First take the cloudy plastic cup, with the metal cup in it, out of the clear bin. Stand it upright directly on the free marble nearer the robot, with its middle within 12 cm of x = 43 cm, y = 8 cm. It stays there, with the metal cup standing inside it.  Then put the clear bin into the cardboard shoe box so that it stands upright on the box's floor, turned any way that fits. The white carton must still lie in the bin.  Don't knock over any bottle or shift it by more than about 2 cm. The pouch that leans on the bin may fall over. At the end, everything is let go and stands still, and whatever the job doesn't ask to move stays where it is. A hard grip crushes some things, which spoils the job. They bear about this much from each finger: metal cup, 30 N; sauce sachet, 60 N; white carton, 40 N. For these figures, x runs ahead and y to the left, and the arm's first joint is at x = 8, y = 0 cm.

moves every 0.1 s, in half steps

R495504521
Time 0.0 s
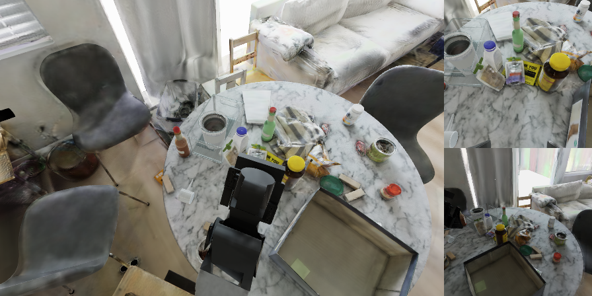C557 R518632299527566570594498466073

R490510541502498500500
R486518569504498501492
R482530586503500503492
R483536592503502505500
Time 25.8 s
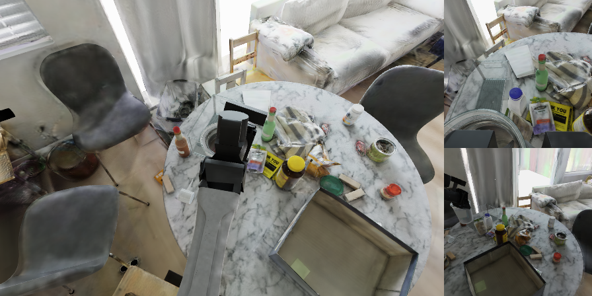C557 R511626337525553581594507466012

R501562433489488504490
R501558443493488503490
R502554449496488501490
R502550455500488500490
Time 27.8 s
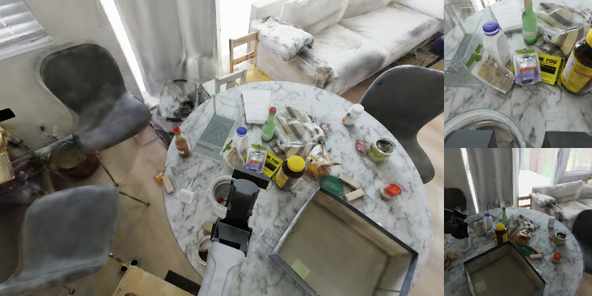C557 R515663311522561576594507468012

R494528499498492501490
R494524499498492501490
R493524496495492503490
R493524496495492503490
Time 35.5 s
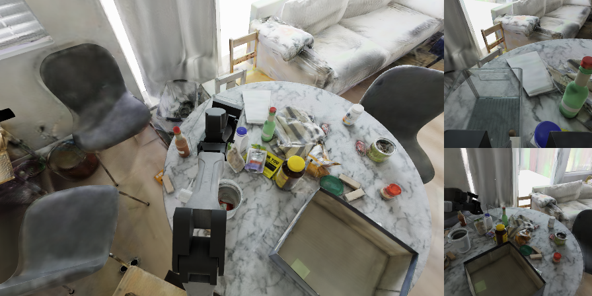C557 R507659374534544584593501462019

R505564505498500500496
R506550510
R506540512
R504534509502500499505
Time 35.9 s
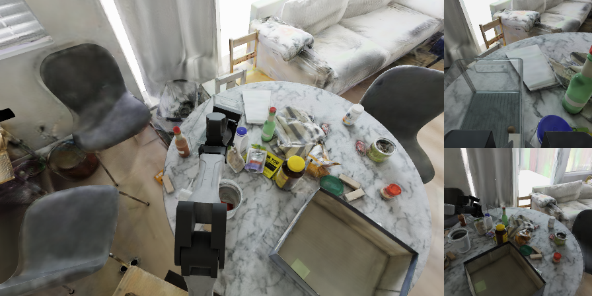C557 R507665375534545583593501462014

R506528512
R507522514
R509522516
R510522517
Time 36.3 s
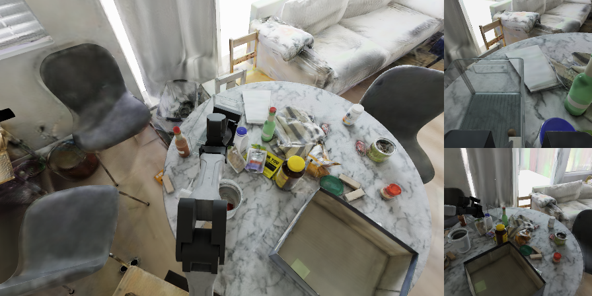C557 R507667377534543583592501462015

R510520517
R510518511
R509514506
R508512502
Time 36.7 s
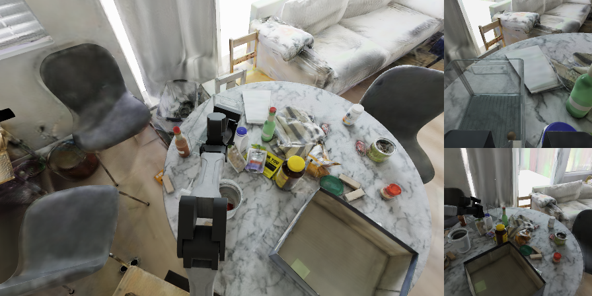C557 R508668379534543583592501462015

R508512502
R508512502
R508512502
R506512501498498500485
R506510501498498500485
R502504500
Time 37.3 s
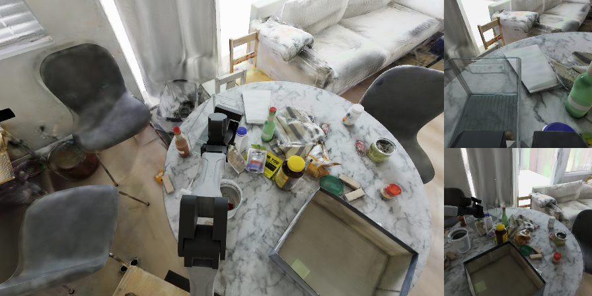C557 R509669379535543583592501461003

R500504500
R500504500
R500504500
R502504500
hold
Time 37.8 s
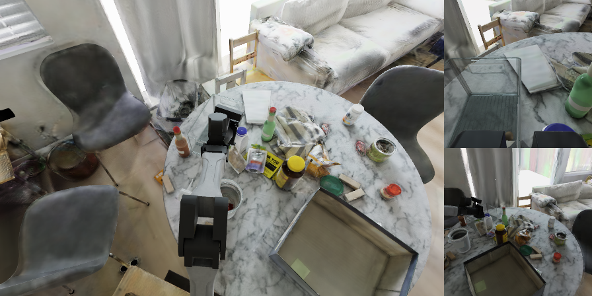C557 R509669379534543583592500462003

R500504498
R500504498
R500504498
R500504498
R500504498
R500504498
R500504498
R500504498
R500504498
hold
R500504498
R498482500504500501497
R496462499509500504497
R496424499511500505497
R497386497513500505497
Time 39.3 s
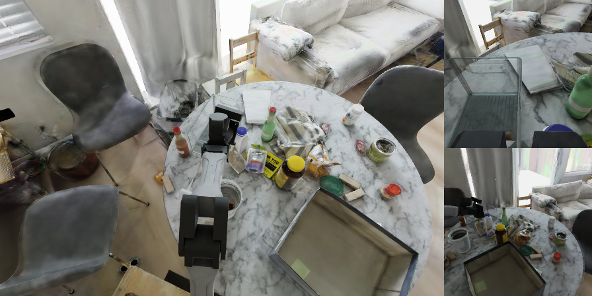C557 R509669379534544583593500462003

R495344497514500503497
R495346497514502503497
R495346503520502503497
R494354507526502502497
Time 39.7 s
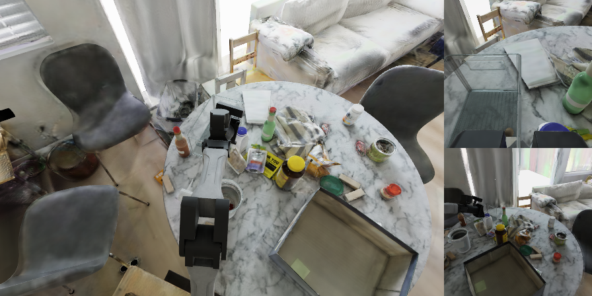C557 R509668377533550580593499463003

R494356509529502500497
R495356511531502501497
R495352513533502499497
R494354515533502499497
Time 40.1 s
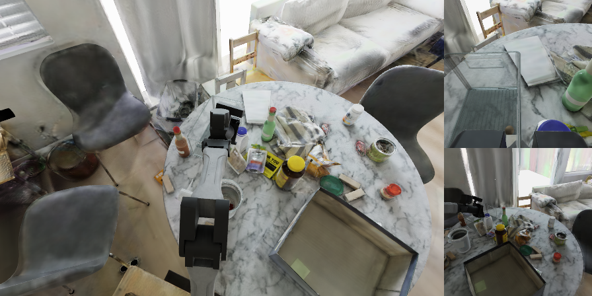C557 R509668376532552579593498463003

R496358516533502499497
R496326518533502501497
R495344519531502501497
R493336504526502502497
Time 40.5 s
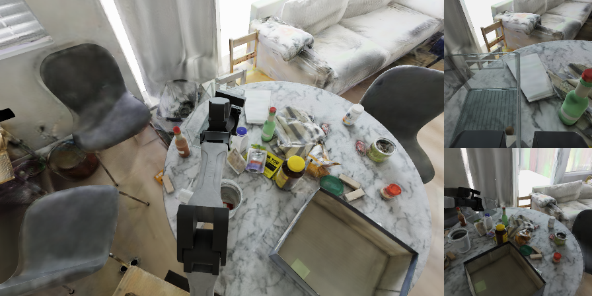C557 R509650378533544584593501463003

R489344487518502502497
R484358455508504502497
R479366433501506502497
R497386409500508502497
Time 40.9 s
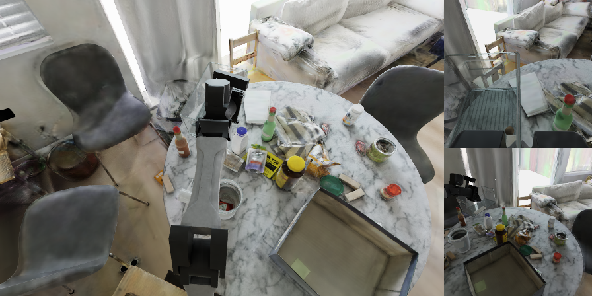C557 R509630375533540586593503463003

R511400400500510502497
R528430408501510502497
R544466418501510504497
R558504425495512505497
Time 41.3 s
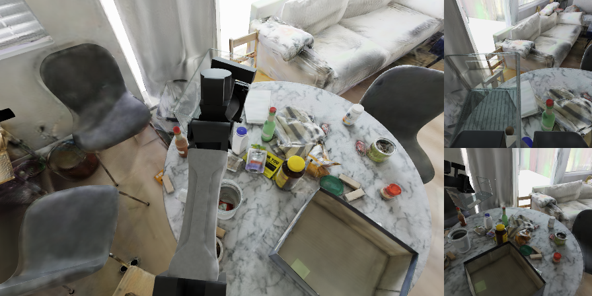C557 R511608358536535586592504460003

R553534451491510504497
R549542456489506504497
R539534456491502504497
R539518445495500505497
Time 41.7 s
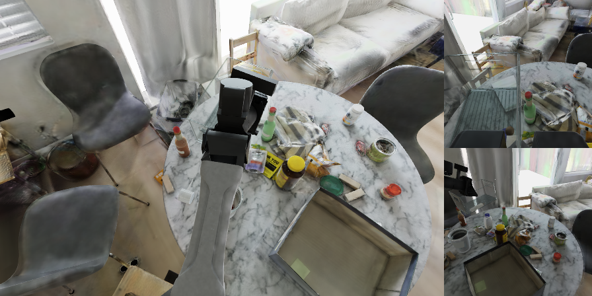C557 R521610349541539582589503454003

R531504454
R536494451502500500497
R538496449502500500497
R541508446
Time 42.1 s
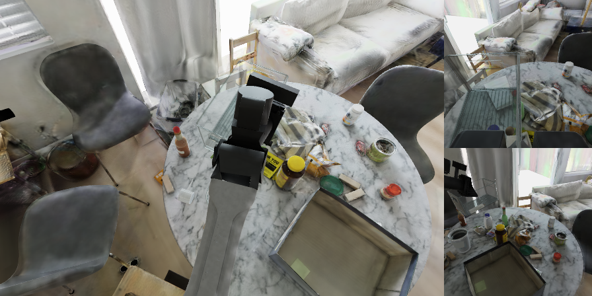C557 R528606340544538581587504451003

R534518461498498501497
R536526459496498501497
R537530457495498503497
R540534450495498503497
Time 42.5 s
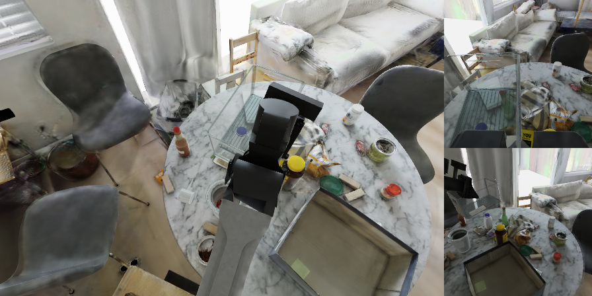C557 R535603331546538580586504449003

R536530461
R537528457
R537528457497496503497
R542532452497496503497
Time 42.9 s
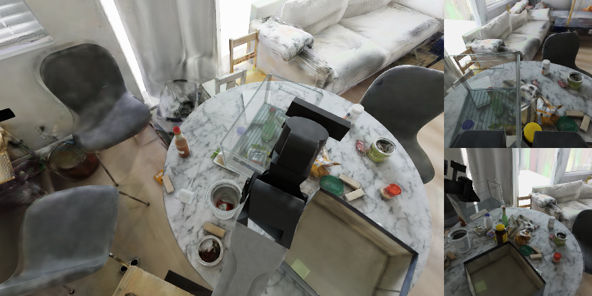C557 R544603319549538578584504445003

R532532468497496503497
R532536466497496503497
R533538465497494503497
R538540460497492505497
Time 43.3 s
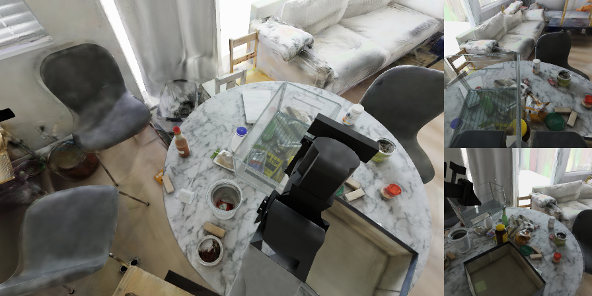C557 R551603310552538577582504443003

R548536452497496503497
R551534450
R539536458497494503497
R538540460497492505497
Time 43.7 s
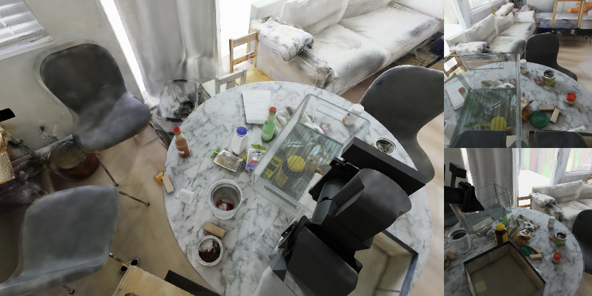C557 R561602298556537574579504439003

R539544458496492507497
R536548461496492507497
R539554458496492509497
R539558458496492509497
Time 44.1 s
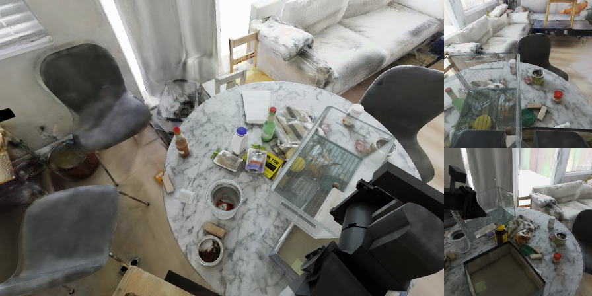C557 R569602288559536572577503436003

R536558461496490509497
R540566460496490509497
R542572460498490510497
R544576461497490512497
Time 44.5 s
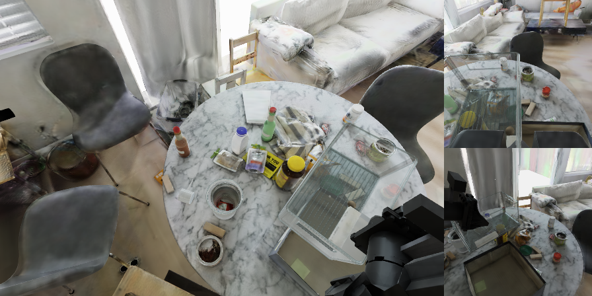C557 R576605277561537570575503434003

R548580460497492512497
R554578463498490510497
R558590464499490512497
R552590481499488512497
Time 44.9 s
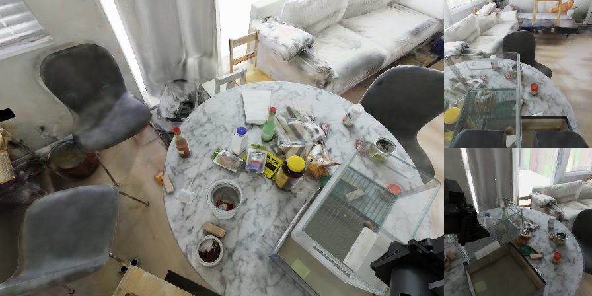C557 R583607266563537568573502431003

R554600482499490514497
R554602478499488514497
R558604470501490515497
R547594482501490513497
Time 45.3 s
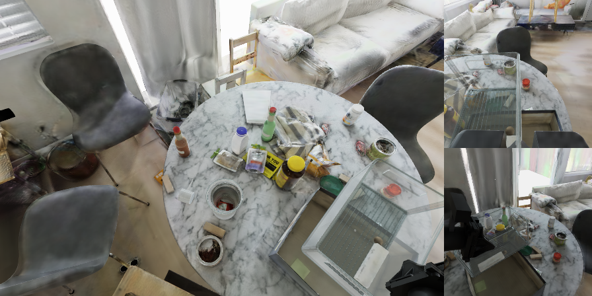C557 R590613259564539566571502430003

R540598487501490513497
R531598497501488513497
R529598499503486513497
R530598495503488515497
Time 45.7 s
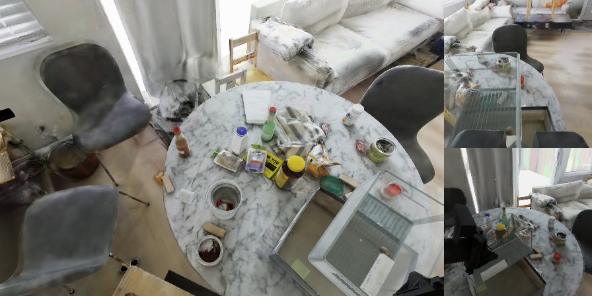C557 R594617255564539566571501430003

R525594498503490515497
R520590503503490515497
R515586508503488515497
R515586508503488515497
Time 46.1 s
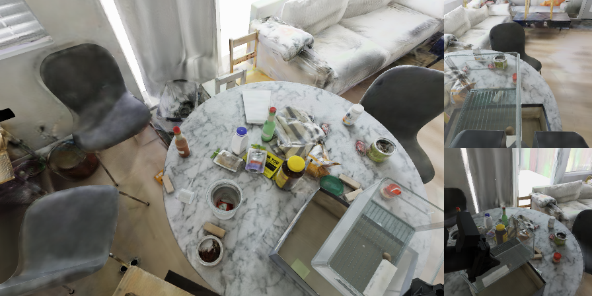C557 R596620252565540565571501429003

R515588506503490515497
R515590506502490517497
R513590505504490517497
R513586507504490517497
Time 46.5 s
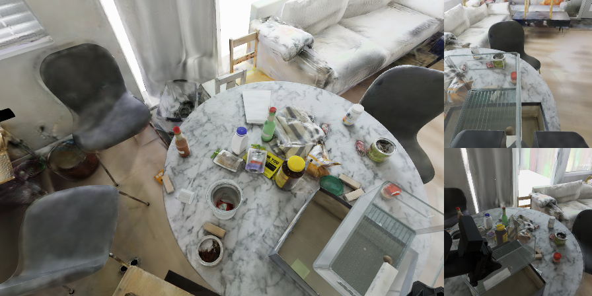C557 R597622251565540565571500429003

R508582510504490517497
R506578512505490515497
R505576515505490515497
R503576515505490515497
